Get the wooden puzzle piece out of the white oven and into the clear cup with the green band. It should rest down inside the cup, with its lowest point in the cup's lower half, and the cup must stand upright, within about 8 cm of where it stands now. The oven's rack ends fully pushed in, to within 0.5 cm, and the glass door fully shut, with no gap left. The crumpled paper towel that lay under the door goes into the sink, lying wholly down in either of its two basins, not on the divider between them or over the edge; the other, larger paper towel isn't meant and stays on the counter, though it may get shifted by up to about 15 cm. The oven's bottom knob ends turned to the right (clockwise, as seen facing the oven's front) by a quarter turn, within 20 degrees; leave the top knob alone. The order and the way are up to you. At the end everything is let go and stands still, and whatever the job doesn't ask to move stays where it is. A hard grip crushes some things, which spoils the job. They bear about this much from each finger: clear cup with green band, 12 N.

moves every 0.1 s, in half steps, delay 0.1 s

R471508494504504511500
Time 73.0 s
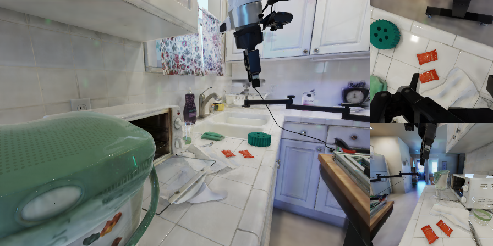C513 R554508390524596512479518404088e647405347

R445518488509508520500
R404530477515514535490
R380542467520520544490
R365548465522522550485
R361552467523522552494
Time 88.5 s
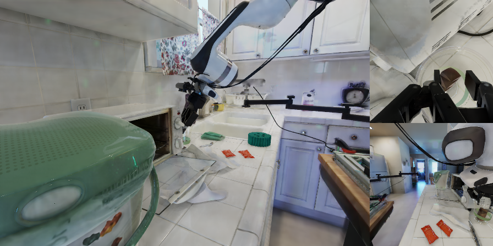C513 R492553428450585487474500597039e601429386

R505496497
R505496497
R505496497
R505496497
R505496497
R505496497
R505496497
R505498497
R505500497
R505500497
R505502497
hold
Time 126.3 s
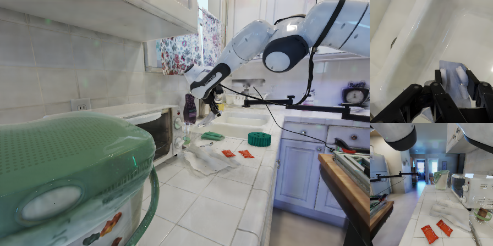C513 R552554521554576537499544410036e582474400

R511612496484516512490
R508608491486514515490
R507606489484514516490
R508600486485512518490e538564534
R505596485485512518490e536558530
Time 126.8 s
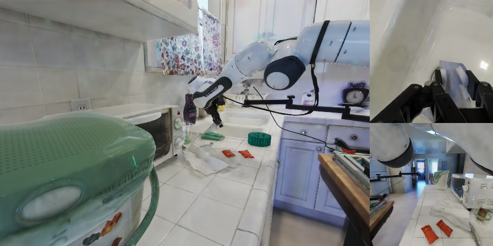C513 R556571522553580527489538408036e588488408

R507592484488510519490
R503590485488510519490e528544521
R501586486489510520490e524538518
R500584484489510520490
R499582487489508520490
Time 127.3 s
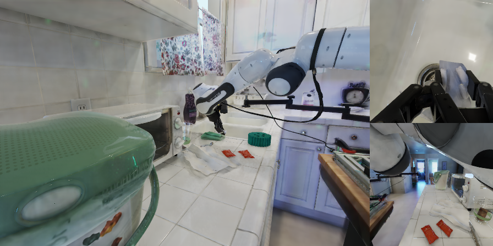C513 R559585520548585519481532407036e592494411

R499580487490508519490
R499580487490508519490
R499580487490508519490
R501580486490508519490
R501580486490508519490
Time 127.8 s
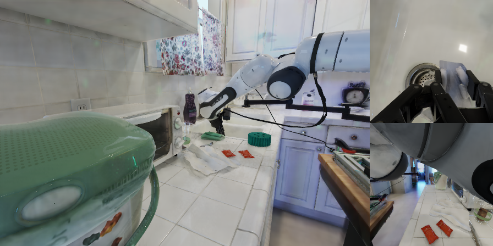C513 R561596519542589514475526407036e594497413

R499578487490508519490
R499576487489508520490
R495558491492506518490
R493542495495504515490e525528511
R490528494495502512490
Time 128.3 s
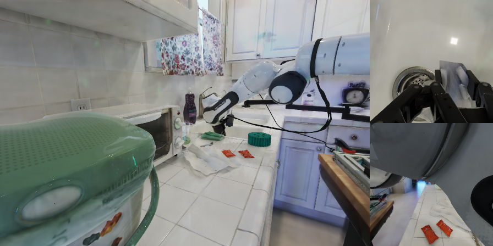C513 R563606517536593509469521407036e597502414

R487518494496500509490
R491514496497500506490
R493512495e509514504
R496510498
R499508498
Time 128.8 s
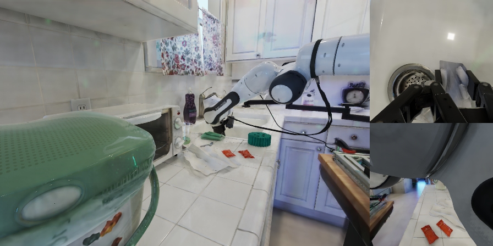C513 R562608517533594508468519407036e599503415

R502508499
R502506499
R501504497
hold
hold
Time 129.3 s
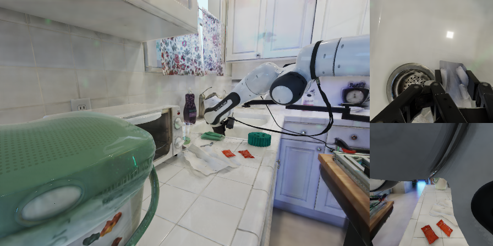C513 R562609517532595507468518407036e599504415

R501496497
R502496499
R503496498
R502498499
hold
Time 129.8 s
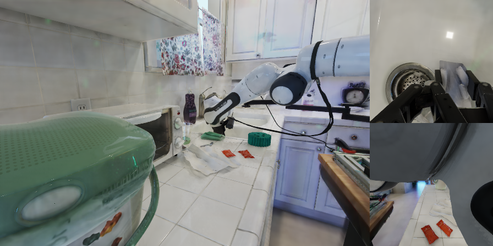C513 R562609517532594507468518407036e600504415

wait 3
R503498501500500500534
R503498501500500500534
R503498501500500500534
R503498501500500500526
R502498499500500500517
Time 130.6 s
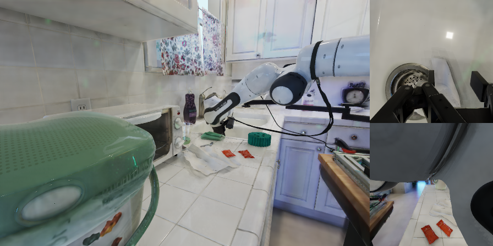C513 R562609517532594507468518407057e600504415

R502500499500500500508
Re500500500
hold
hold
R497498499
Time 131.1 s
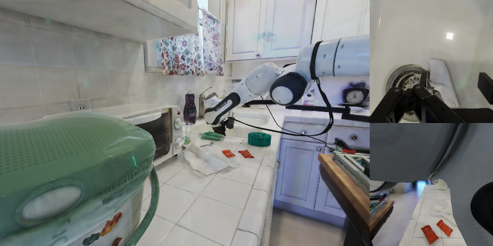C513 R563609517533594507468518407070e599504415

R495498499
R496498500
hold
R493472504503498494500
R488442507506494487500
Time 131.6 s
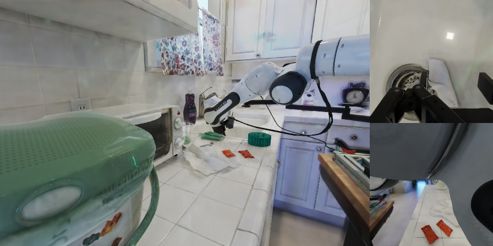C513 R562608517533594507468518407070e599503415

R481408511510490481500
R477382508510488473500
R481366506511488471500
R483364507513488470500
R483366507513488470500
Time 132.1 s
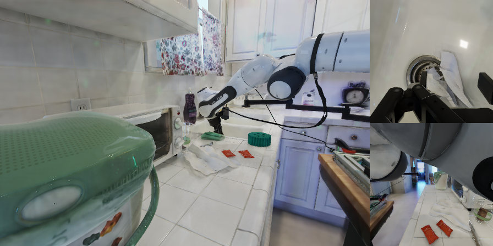C513 R556588520543589518479529407070e594496412

R485370506512486472500e476454482
R482374505513486474500e473444476
R480374505512484477500
R481388499511486480500
R485400497511488482500
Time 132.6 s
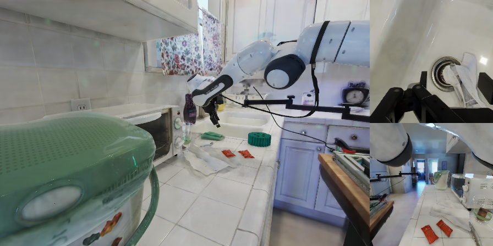C513 R551564523551580531493540409070e589486408

R494436494506494487500
R501466495502496492500
R509490495500500493500
R511500499501500495500
R507500500
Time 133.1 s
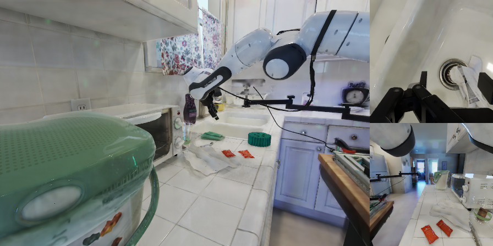C513 R550556522553578534497542409070e586480405

hold
R497496502
R496496500
R496498500
hold
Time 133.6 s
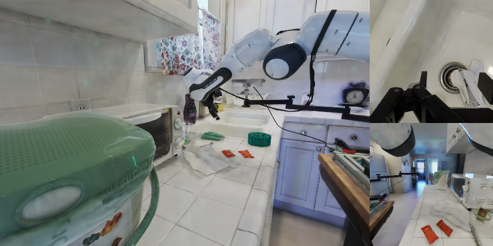C513 R550556522554576535499543410070e586480405

hold
hold
hold
hold
hold
hold
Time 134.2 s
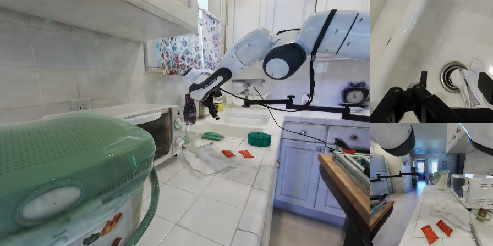C513 R550556522554576536498543410070e586480405

hold
hold
hold
hold
hold
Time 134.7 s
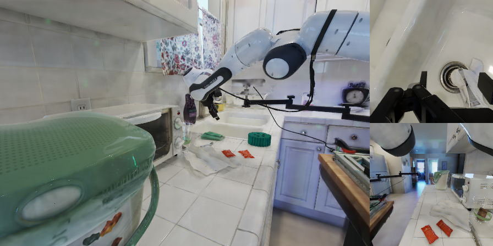C513 R550556522554576535498543410070e586480405

hold
hold
hold
hold
hold
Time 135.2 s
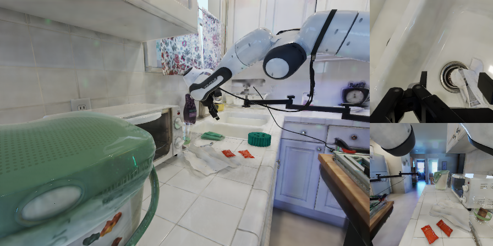C513 R550556522554576535498543410070e586480405

hold
hold
hold
hold
hold
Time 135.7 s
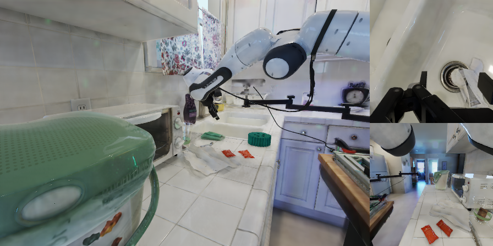C513 R550556522554576535498543410070e586480405

done
